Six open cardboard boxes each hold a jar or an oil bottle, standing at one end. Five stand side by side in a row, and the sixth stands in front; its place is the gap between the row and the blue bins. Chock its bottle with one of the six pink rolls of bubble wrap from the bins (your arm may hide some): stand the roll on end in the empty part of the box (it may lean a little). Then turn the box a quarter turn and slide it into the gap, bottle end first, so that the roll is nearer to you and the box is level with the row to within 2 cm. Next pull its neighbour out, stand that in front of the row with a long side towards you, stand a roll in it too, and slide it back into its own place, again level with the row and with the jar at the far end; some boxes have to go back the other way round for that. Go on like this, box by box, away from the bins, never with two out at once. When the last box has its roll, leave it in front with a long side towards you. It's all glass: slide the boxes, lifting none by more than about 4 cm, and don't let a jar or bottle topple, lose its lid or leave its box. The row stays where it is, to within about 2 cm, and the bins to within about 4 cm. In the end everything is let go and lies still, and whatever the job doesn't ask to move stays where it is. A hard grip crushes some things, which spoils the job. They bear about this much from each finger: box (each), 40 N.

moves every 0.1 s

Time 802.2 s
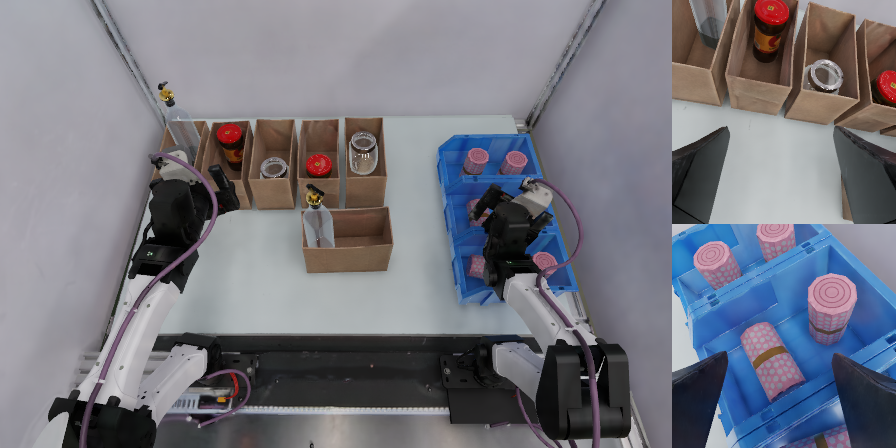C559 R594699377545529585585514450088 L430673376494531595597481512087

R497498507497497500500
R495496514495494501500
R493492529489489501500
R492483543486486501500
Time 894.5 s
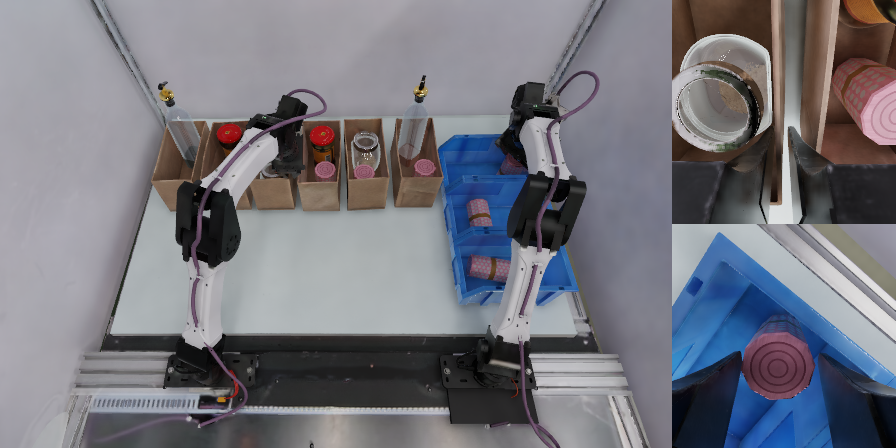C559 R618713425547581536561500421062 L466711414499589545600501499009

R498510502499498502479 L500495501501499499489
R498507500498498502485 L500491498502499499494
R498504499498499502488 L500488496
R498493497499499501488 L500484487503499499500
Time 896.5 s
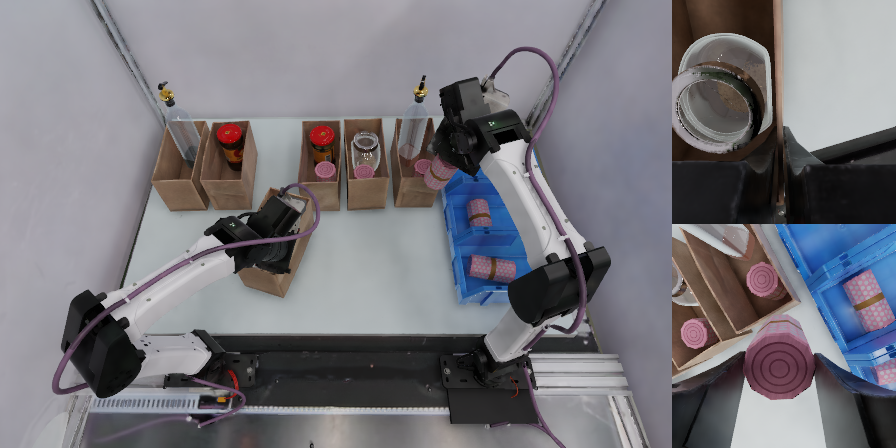C559 R554670390520574564587517453057 L466707345519590540592498461003

R423490438497491501490 L493497481503553502498
R424486440498491502490 L492496487504554501498
R426479443500491502490 L491495489504554500498
R432483451500492502490 L491493491504555500498
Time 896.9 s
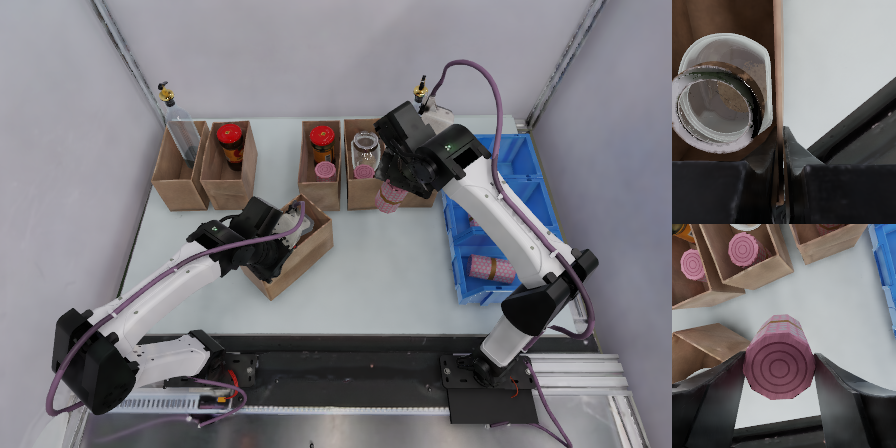C559 R525664372504575566593521470057 L463707341534590528566498425003

R438494456498492499490 L492490491504555499498
R455503466497495497490 L494488495504553498498
R469504474498497496490 L498486501504551497498
R487502485499500497490 L502488506505544496498
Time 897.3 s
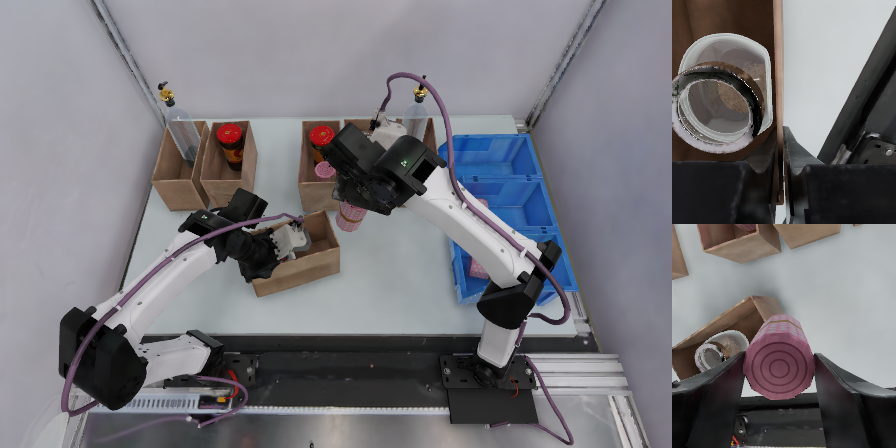C559 R506664362496577564596521480057 L458707340541591509527498404003

R498500492501502497490 L504492508505538495498
R505499495501503497490 L505497506504528495498
R506498496501503497490 L505499505503520495498
R505499496501502497490 L506499503502512495498
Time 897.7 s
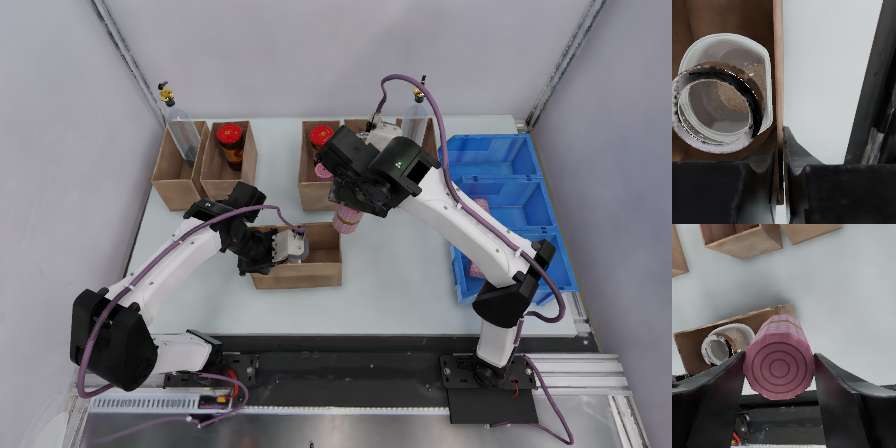C559 R505664362497577563596521479057 L457710342542591500503499400003

R505499496501502497490 L507498502502507494498
R505499496501502497490 L507497500501504494519
R505499496501502497490 L507497499500503495519
R505499497501501498490 L506497498500503495517
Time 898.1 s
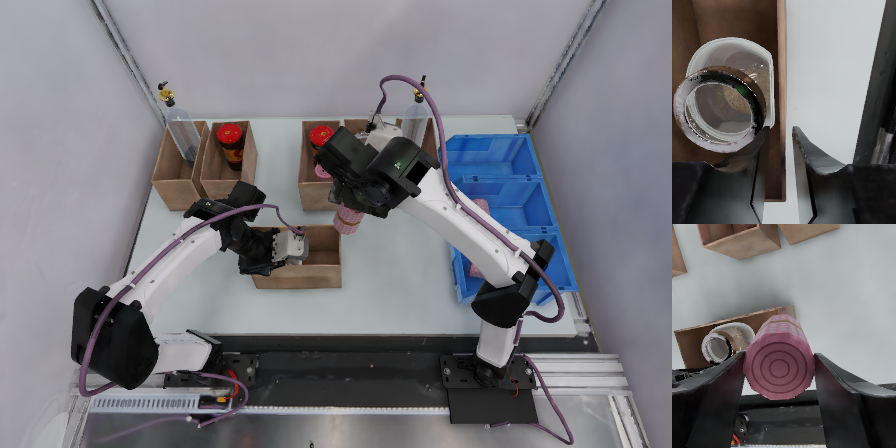C559 R506664361498577564596520479057 L458710343543590501500501400020

R504500498 L504497496499502496500
R503500499 L504497496499502496500
R503500499 L504498496499502496500
R502500499 L504498496499502496500
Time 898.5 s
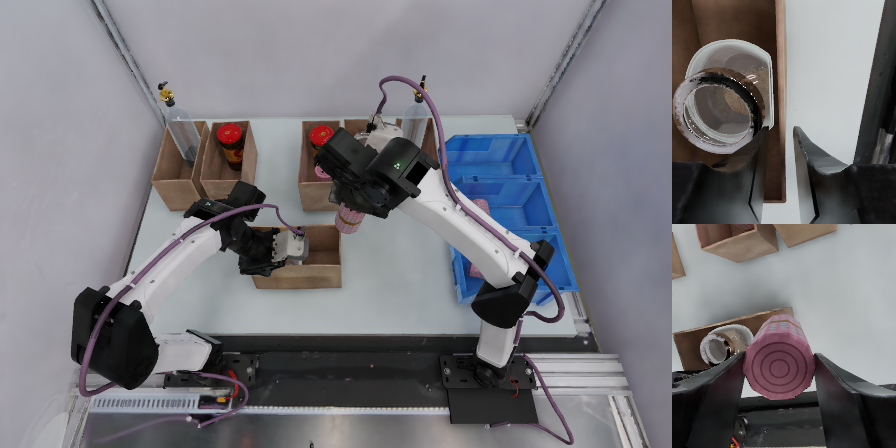C559 R506664361499577564596519478057 L458710343544590500499501400021

R502500498 L503498496499502497500
R502500498 L502498497
R502501499 L501499497
R501499499 L499500498
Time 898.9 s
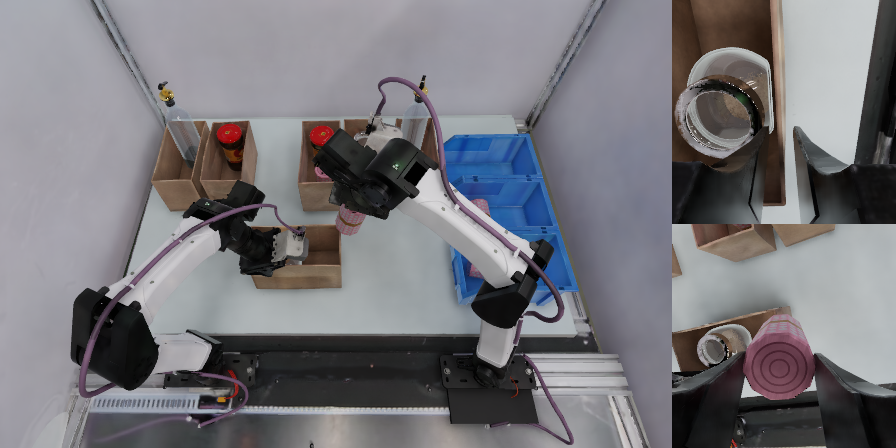C559 R506665361500577564596518478057 L459709343547588499498500400021

R501497499 L498500498
R500496499 L498501498
R500496499 L498501498
R500498500 L498501498
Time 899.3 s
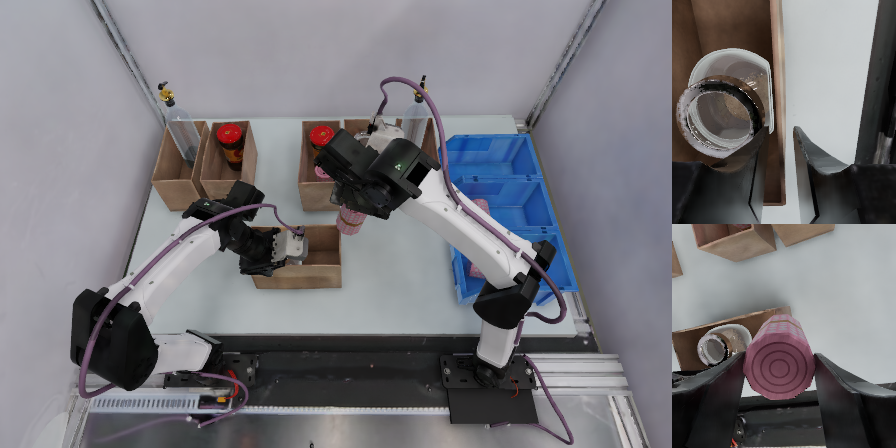C559 R507664361500577564596519478057 L459709343547588499498501400021

L498501498
L498501498
R498501501 L498501499
R498501501
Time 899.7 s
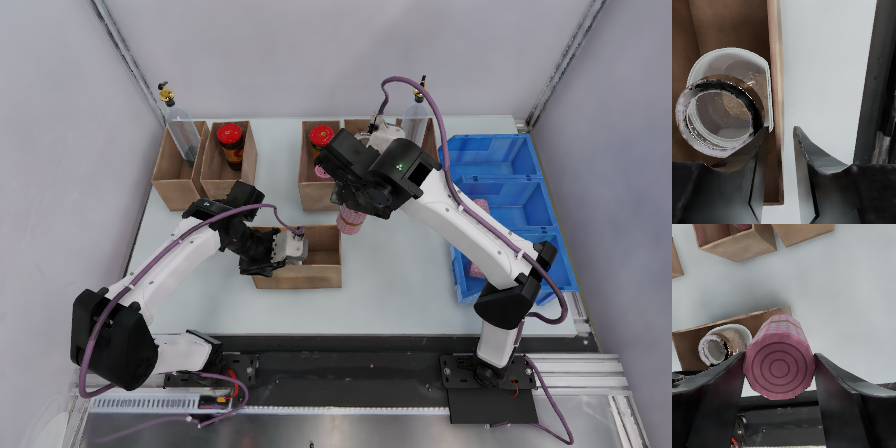C559 R507664361499577564596519478057 L459709342547588499498500400021

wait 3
L499491501504499499500
L500482501509499497500
L501465502517499493500
L501452503523499491500
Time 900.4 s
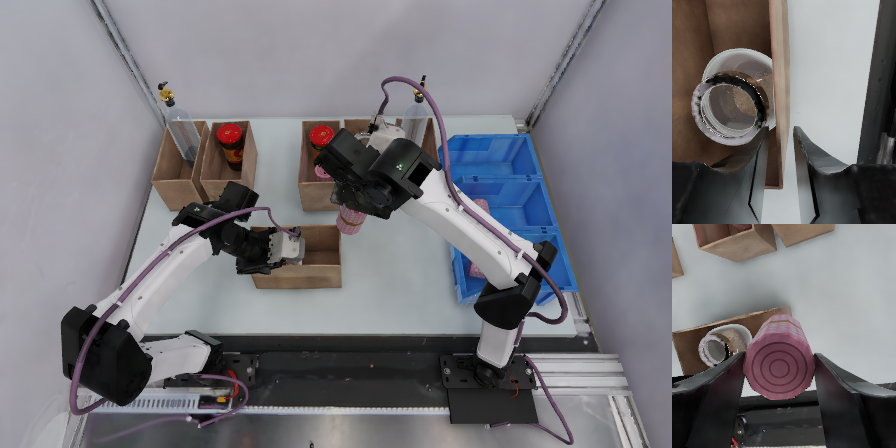C559 R507664361499577564596519478057 L459703342551586508498510401021

L501448503525497489500
L501448505524495489500
L500459507518487489500
L499468509513479489500
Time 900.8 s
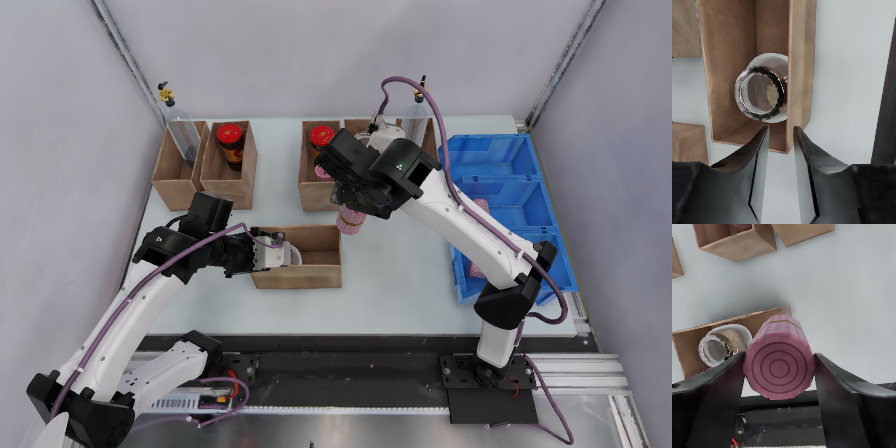C559 R507664361499577564596519478057 L458689341558576529505532405021

L494481507506466487500
L490493503500455484500
R494500501501500501490 L485506497495445481500
R490499501502499501490 L481510495493437478500
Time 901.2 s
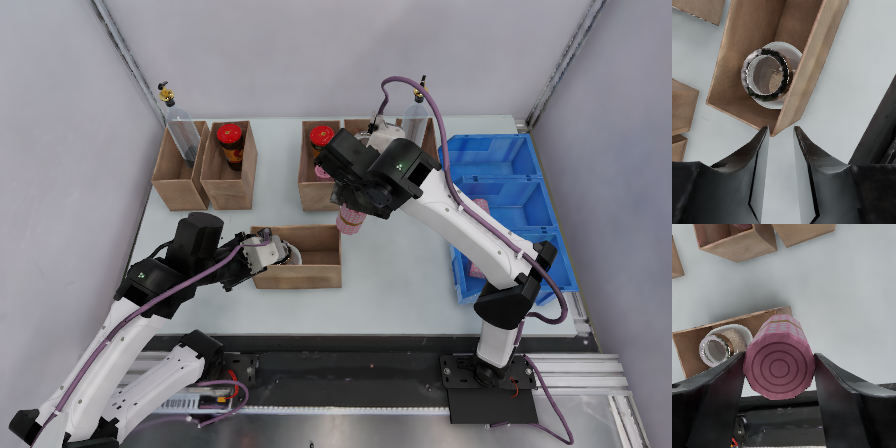C559 R507664361499577564596519478057 L455688337552569550541531414021

R477503500503498501490 L479511494493433476505
R466506498504496501490 L477511495493429475505
R455520498503494497490 L478511495493430475506
R451532499502494494490 L477511492494431475500
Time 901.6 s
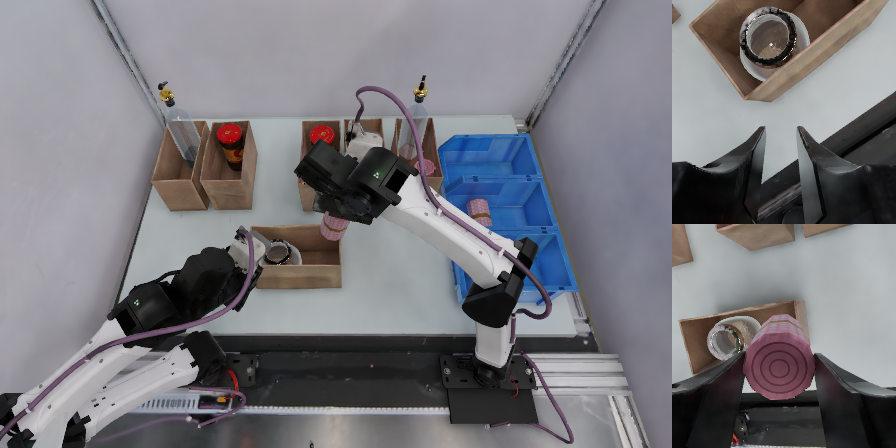C559 R496669359496577564597518485057 L451692331534566567583512446027

R455548504501496491490 L479510491495437478500
R460558507500498489490 L482510491496443480500
R472562510500500490490 L487508494497454485500
R480564511501502492490 L491503497499463488500
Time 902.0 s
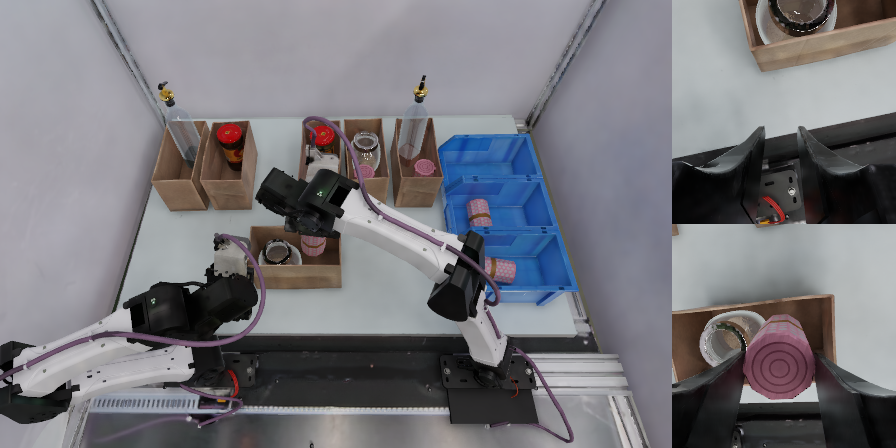C559 R483687360500579561599508490057 L449697325514570570599496484028

R491561509501502494490 L495496503503475491500
R496557507502502496490 L499491506505484493500
R500547504502502497490 L501488508506491495500
R503539503502502497490 L502488508506494497500
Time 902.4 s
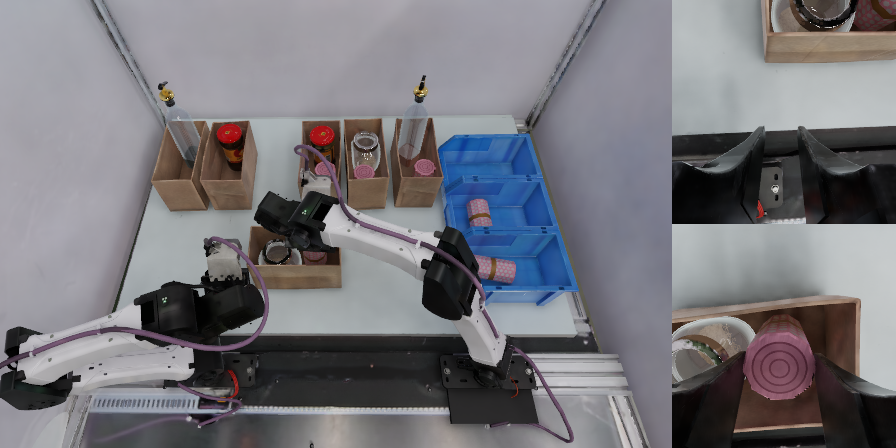C559 R482705360505581559599502489057 L448698324508571570600491498028

R504526502503502497490 L502489508506496498500
R506519501502502497490 L502489508506497499500
R507512500502502496490 L501489508506497499500
R508508500502502496490 L501489508506497499500
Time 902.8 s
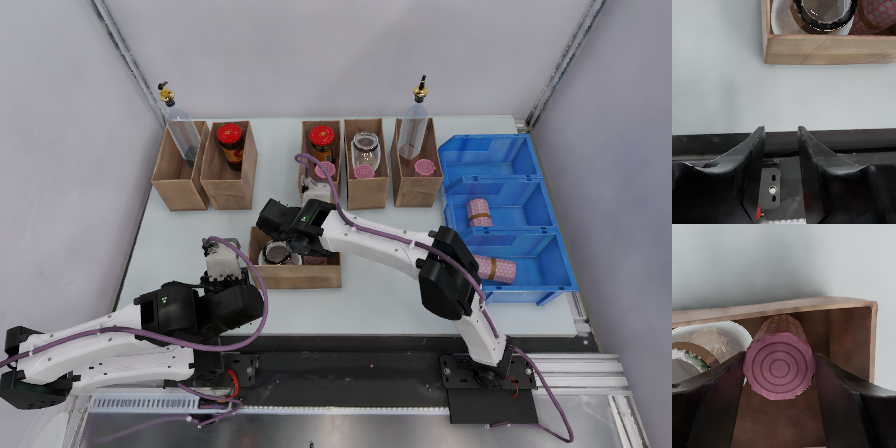C559 R482710360505581559599502489057 L448697325508570571599490499028

R509505499502502496514 L501490508505498500500
R510504499501502495508 L501494506504498500500
R512497497501502494509 L500497503
R513489496500501494500 L500499502
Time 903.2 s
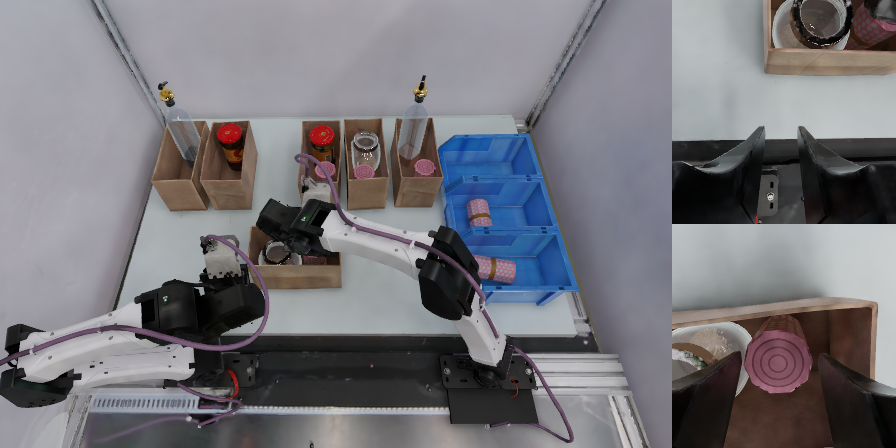C559 R482710360505581559599501489065 L448696326506567574599490501028

R516473496500501494500 L501499500
R517458496501501495500 L502500500
R526446498501500496506 L508497502500501498500
R536442499501499496506 L513495505500502497500
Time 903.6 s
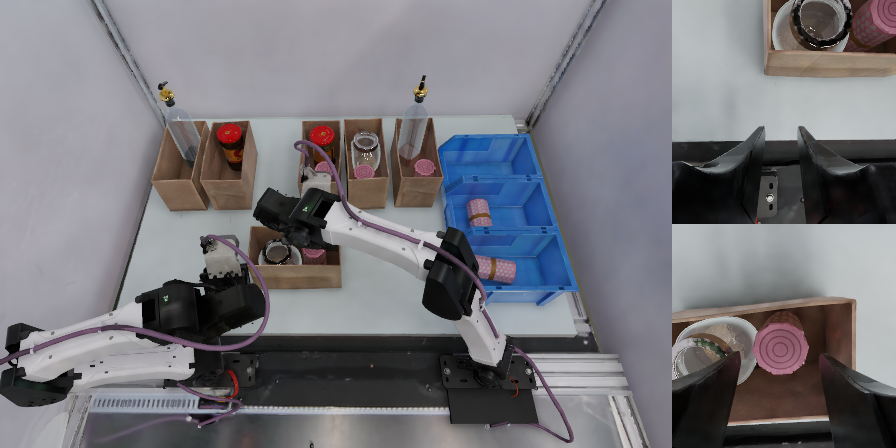C559 R483700360504580560599502490069 L448695327506567574599490501028

R556442505501498497505 L528487514501503495500
R570437510503498500500 L541481521502503494500
R588441516503498501500 L560474532501504494500
R598454515 L574471539500505495500
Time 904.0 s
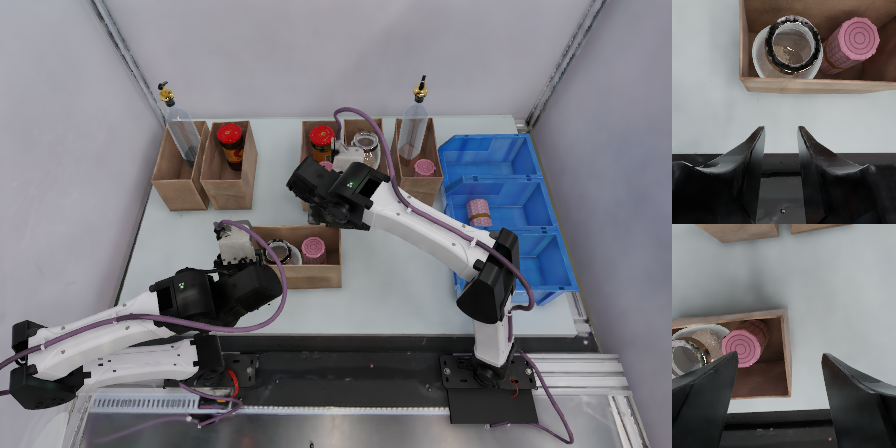C559 R502682364503578562599504489071 L458689334505565576599489503028

R592472513499497497500 L584472546500504495500
R582484511498497496500 L588474549500505495500
R562493508497497496500 L584490547500505494500
R547497504497498497500 L578503545499504494500
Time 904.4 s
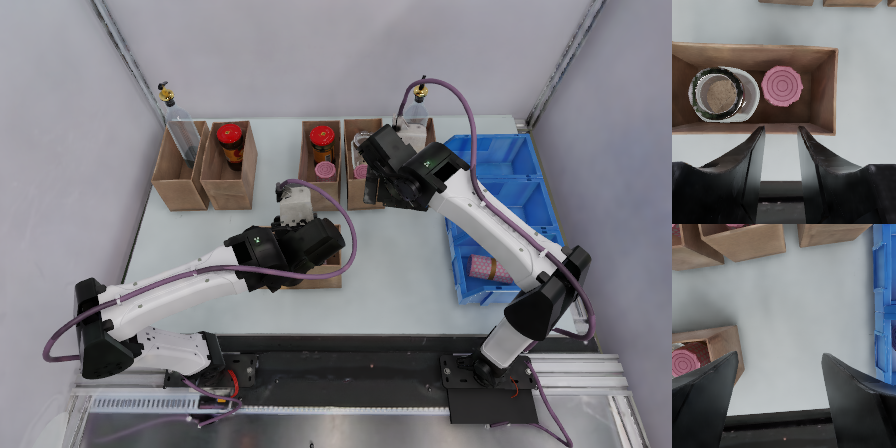C559 R527675370506578562599503487071 L482685349503565576600491503028

R528499501498498498500 L563519537499504495500
R516501498 L554531530499504496500
R508502496 L535533518498504497500
R506501496 L523529511498503498500
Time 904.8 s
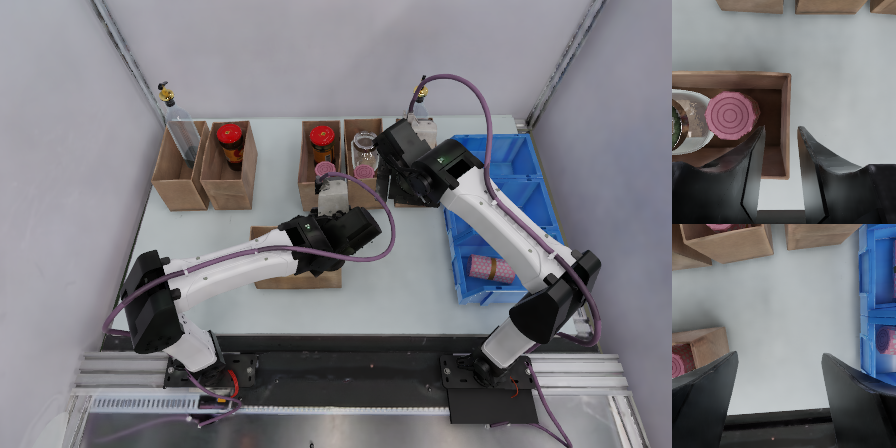C559 R531675370506579561599502488071 L496695358503566575600493503028

R506500496 L513517505498503497500
R506500496 L506512502498503498500
R507500496 L503509500497503498500
R506499497 L502509499497503499500
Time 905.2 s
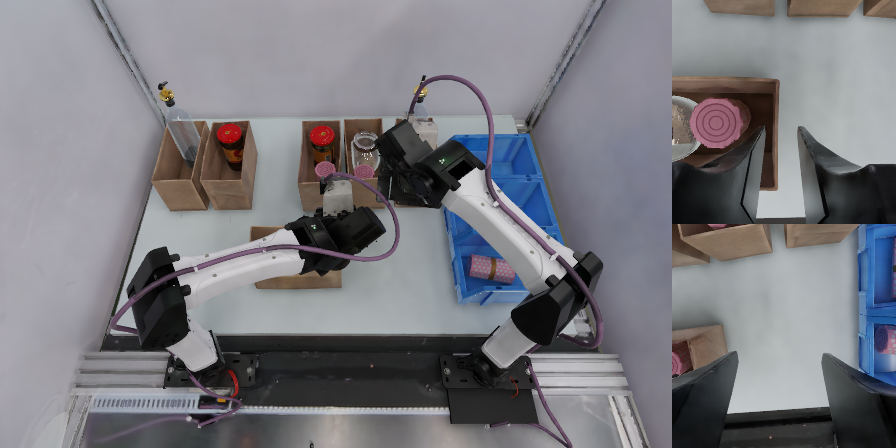C559 R532675370506579561599501489071 L498696359503566575600492503028

R504499498 L501509498497503499500
L501509498497503499500
L501508498497503499500
L501504499
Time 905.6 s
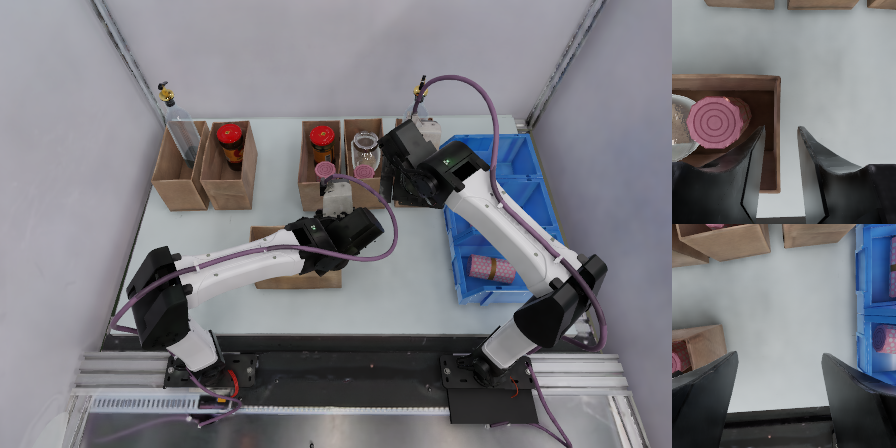C559 R533675369505579561599502489071 L498699359505567574600492501028

L502500499
L501498499
L500497499
L499497500
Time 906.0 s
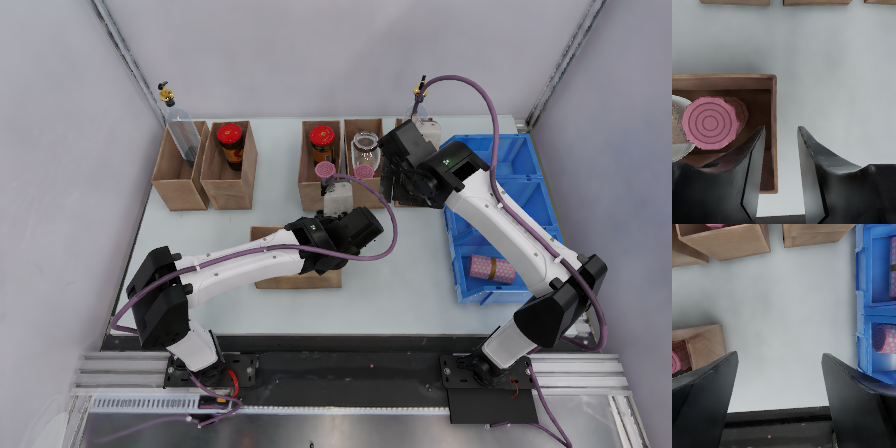C559 R533675369506579561599502489071 L499699359506568573600491500028

L499497500
L499497500
L499498500
L499498500
L499498500
L499498500
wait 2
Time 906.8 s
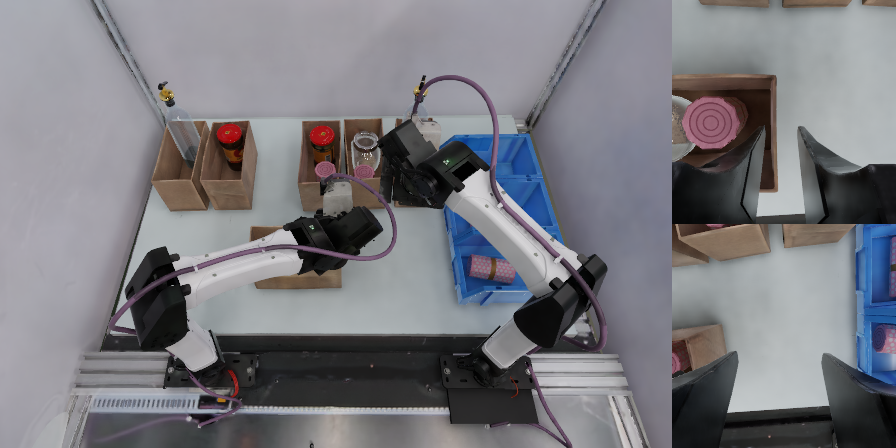C559 R533675369506579561599502489071 L499698359507568573600490500028

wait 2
R503503504500498501500 L498502499
R506504508501496502500 L496505499500499502500
R520512514500493502500 L496513499498499504500
R532515519501491503500 L498519500498499506500
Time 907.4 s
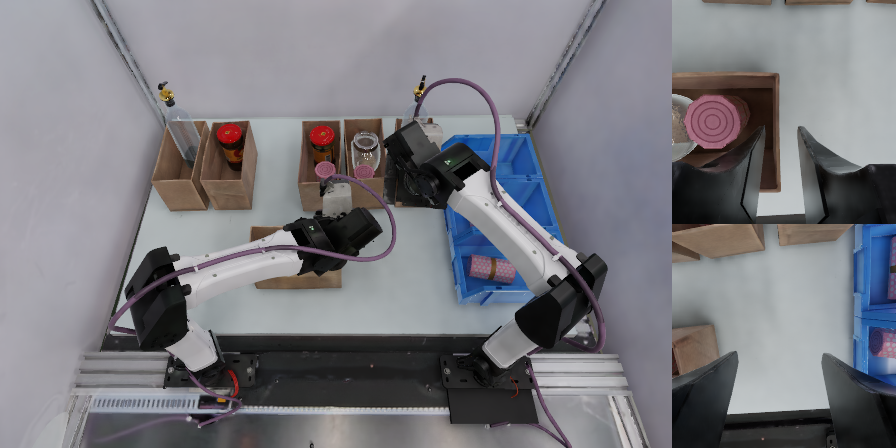C559 R537680371505581558600501490071 L498699358506568573600491500028

R549522523501490502500 L498529501496499508500
R557527527500489502500 L498541501495499511500
R563533529500488501500 L498537500495499510500
R565536531499487500500 L498526500497499507500
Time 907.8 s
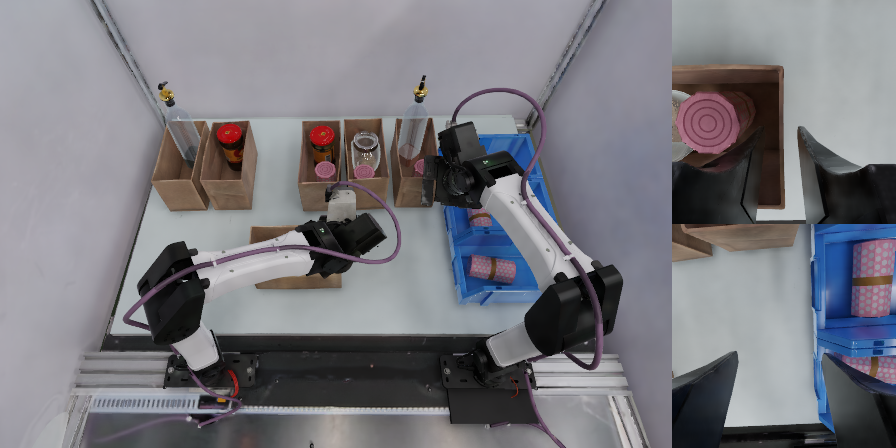C559 R559692377504584553600501492071 L497707358501572570600499500028

R565537530499487500506 L499512501499499503491
R565537530498487500506 L500506502500499502491
R557537528497489500505 L500507502500499502488
R550537523496490500500 L500507502500499502494
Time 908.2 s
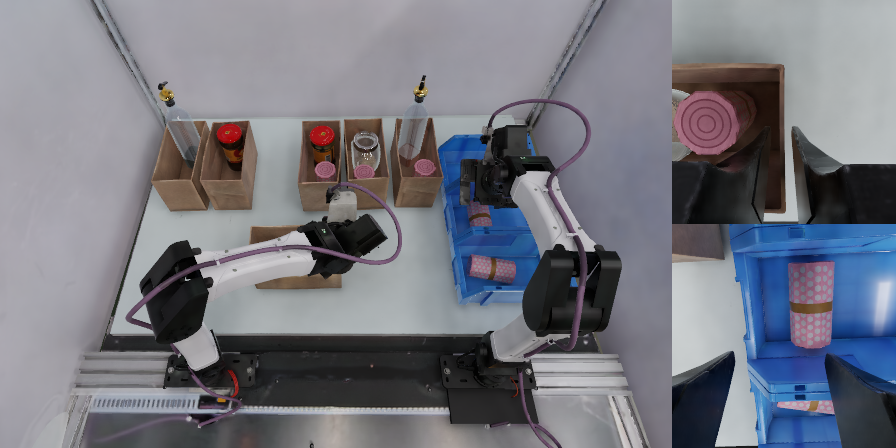C559 R583704384503587549600500494077 L497708358500572570600500500016

R534528517497492500500 L500506501500499502491
R523519513499494501500 L500505502500499501495
R510509509500495501500 L500502501500499501488
R503503507501496501500 L500500501500500500491
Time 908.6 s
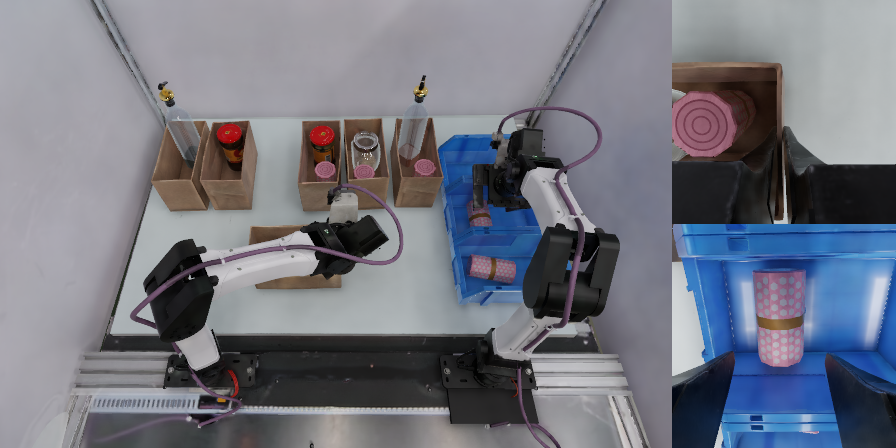C559 R591710386502589545600499498077 L498710358499572569600501500004

R500500506501497501500 L500496500
R499500506 L500494499500502501500
R499500505 L501489497500508500500
R499500505 L502485494501515499500
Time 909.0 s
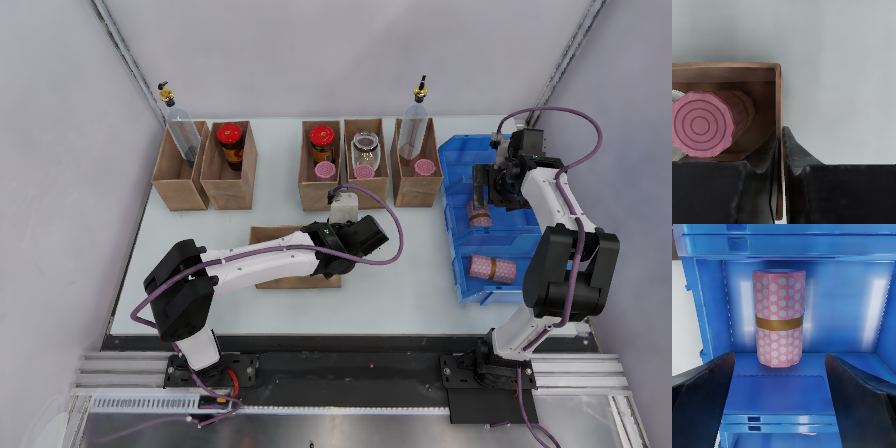C559 R590710386501589545600499499077 L498710358500572569600501500003

R499500505 L499481488501526499498
R500498505 L497477482501535499498
R500497504 L490478476502545499498
R500496504 L487479474503551499498
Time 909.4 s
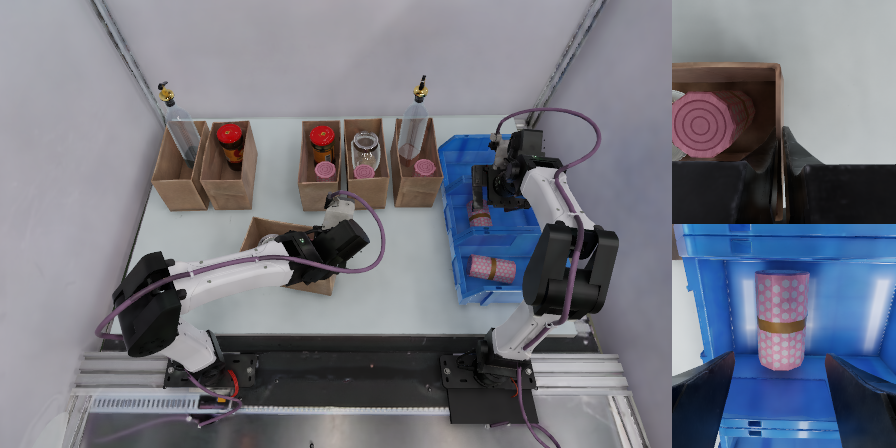C559 R590711386499589545600500500077 L494709352518575564596500473003

R501495503 L481483473504555499498
R501496503 L478485472504558499498
R501497502 L476488472504560498498
L474490470504562497498
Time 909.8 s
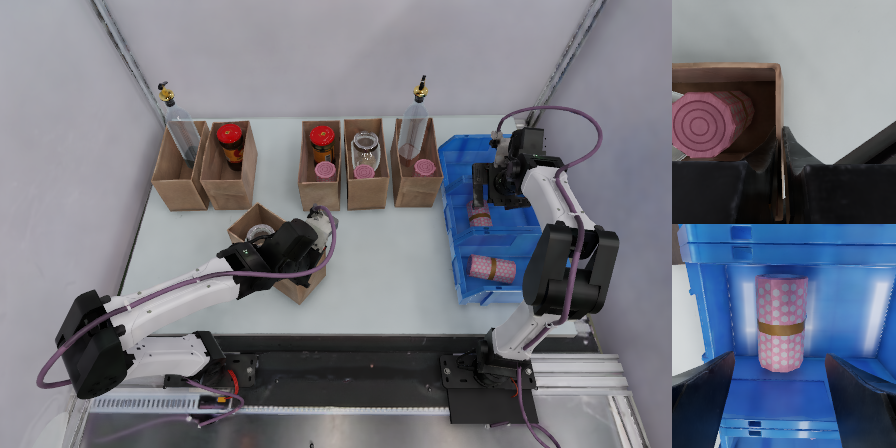C559 R590710387500589546600500500077 L481708344543577548576499435003

L472490470504563495498
L469491469504564495498
L468488475505561493498
L469486480506559492498
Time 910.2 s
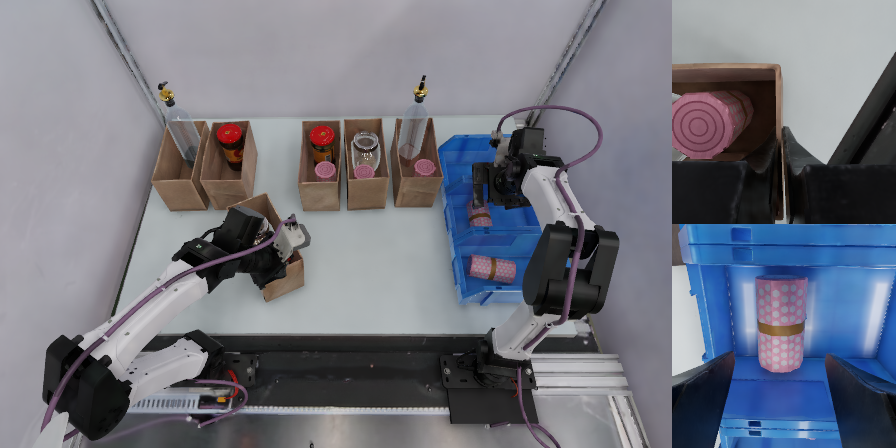C559 R590710387500589546600500500077 L465708341558578525542499409003

L475484488505551491498
L481483495504544490498
L492484500504534489498
L500488502504524489498
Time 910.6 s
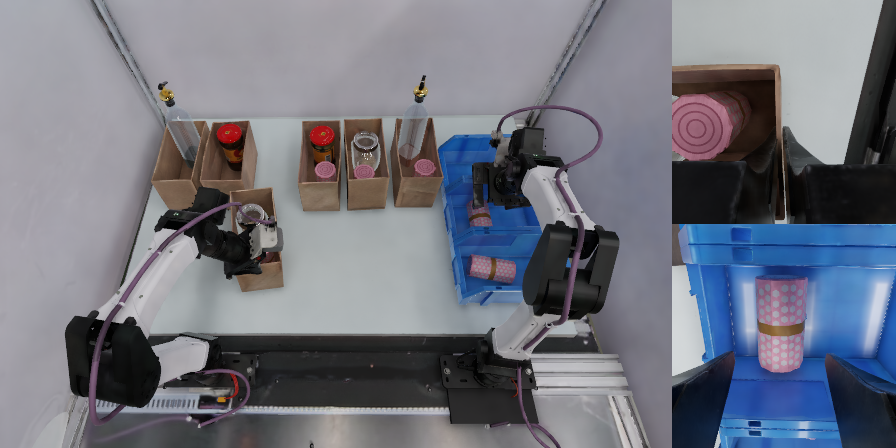C559 R590710387500589546600500500077 L453708343561579506513497401003

L508487498504517489498
L514486496503512488498
L516485496502510488498
L517485496502508488498
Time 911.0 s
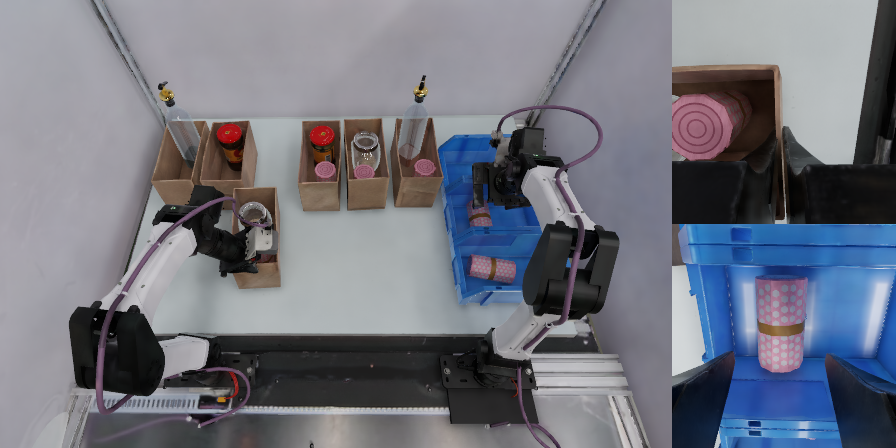C559 R590710387500589546600500500077 L451709343561579503505499400003

L517485495501507489498
L518485495500506488498
L517485495500505488498
L516486496500504489498
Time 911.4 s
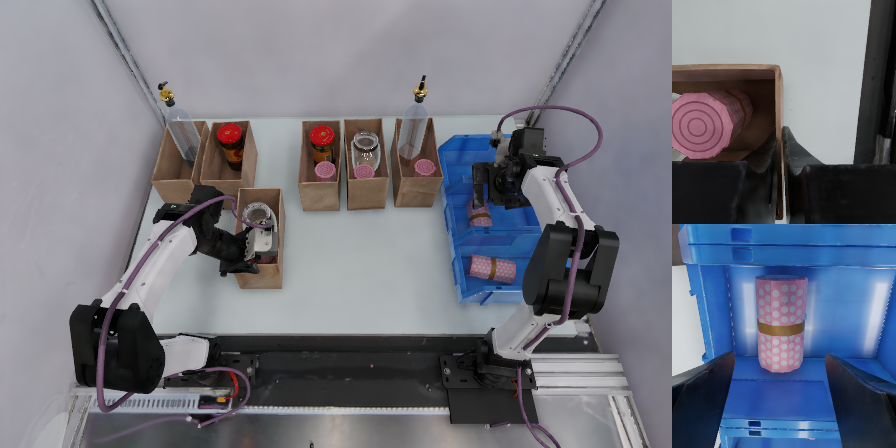C559 R590710387500589546600500500077 L452708342563577500502498400003

L514487498501502490498
L511489501502501492498
L509491504503501494498
L506493506504500496498
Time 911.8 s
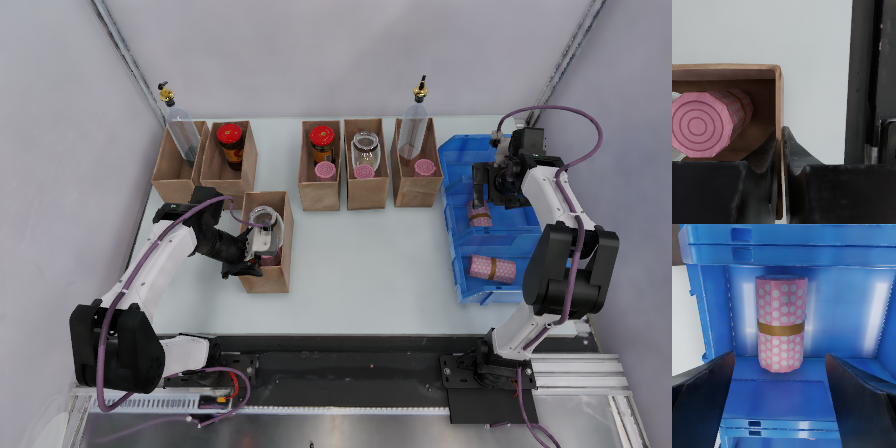C559 R590710387500589546600500500077 L455706340568573497500495400003

L503494507504500498498
L501496507504500500498
L500497507504500500498
L500499506504500501498
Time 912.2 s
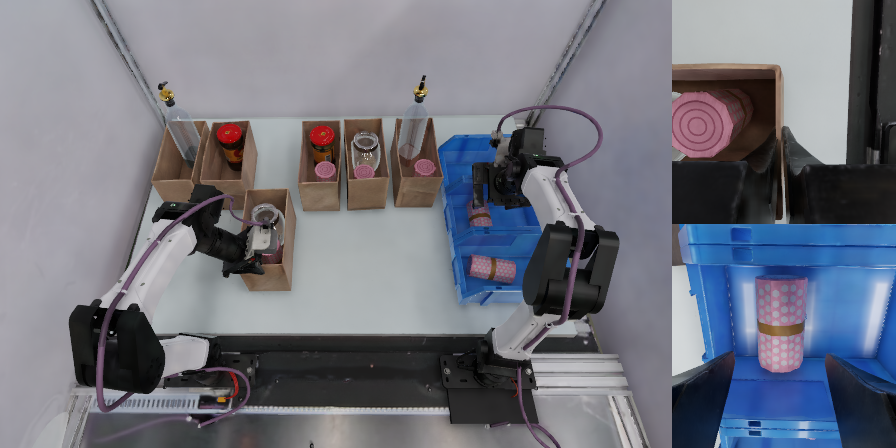C559 R590710387500589546600500500077 L456705341569572497500496400003

L499500505503499501498
L499500504
L499501502
L498501501
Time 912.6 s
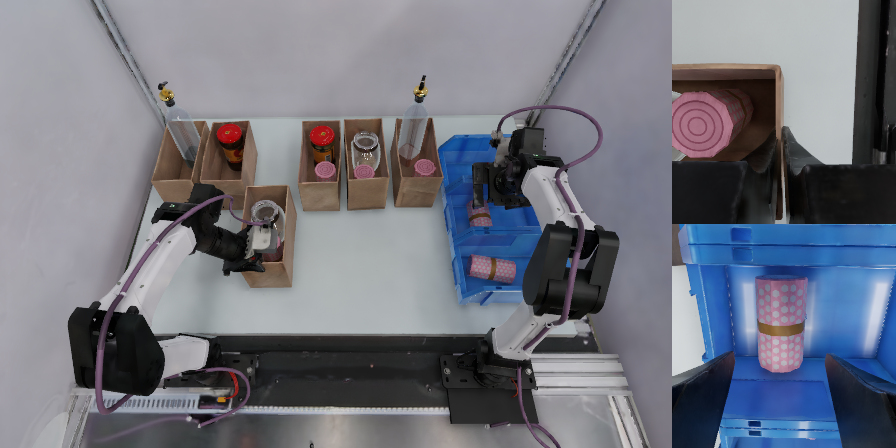C559 R590710387500589546600500500077 L456704342570572500500500400003

L498502500
L498503499
L498503499
L498503499
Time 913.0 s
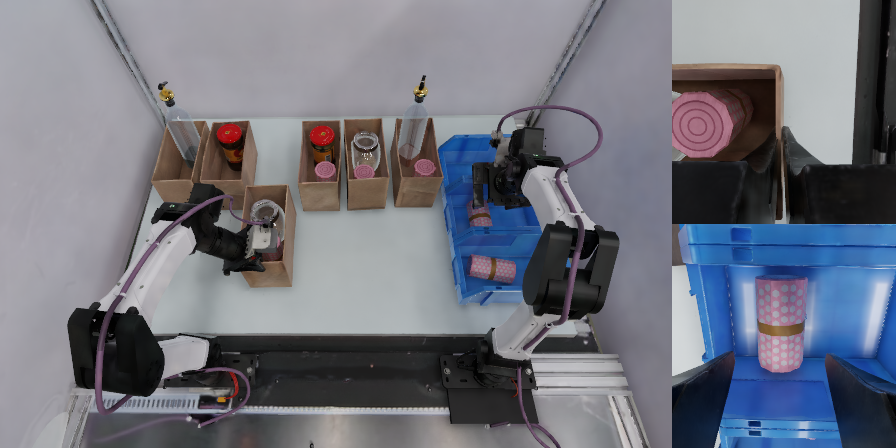C559 R590710387500589546600500500077 L456704342570572500501499400003

L498503499
L498503499
L498503499
L498502503500501501498
L498500506
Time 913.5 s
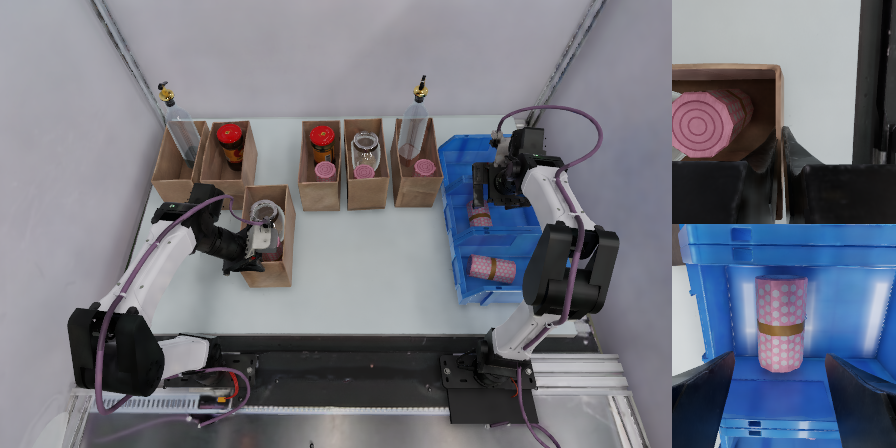C559 R590710387500589546600500500077 L456705342569572500501499400003

L498499514501502500498
L497497521
L496494534503502500498
L495492544504502500498
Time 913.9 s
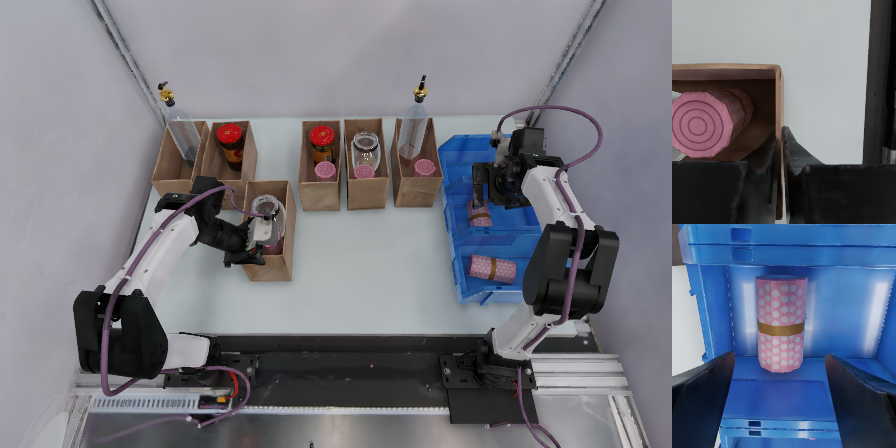C559 R590710387500589546600500500077 L455704348569572499500499400003

L494492553503502500498
L495493558502502500498
L495495562
L496495563
